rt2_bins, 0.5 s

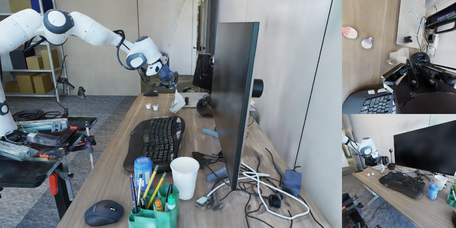R 759 441 152, 48 28 -83, 82 19 54, 8. Camera 856 -878 513, -8 93 -36, 100 9 0

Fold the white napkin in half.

0 93 112 106 128 129 128 255
